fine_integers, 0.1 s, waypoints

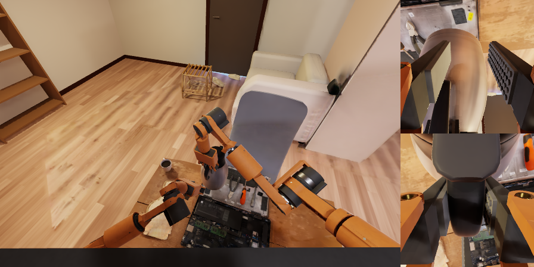R 508 -41 248, 21 -13 -97, -50 -87 1, 21. L 461 17 186, 50 -24 -83, 46 89 2, 37. Base. Camera 55 1 928, 71 0 -70, 0 -100 0
50836,-4084,24841,29443,-7777,3639,2058,46063,1671,18635,6093,24908,-1611,3708,0,0,0

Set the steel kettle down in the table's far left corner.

50840,-4135,24806,29538,-7640,3545,0,44511,-256,19540,6719,25037,-2008,3842,-6,-2,-6
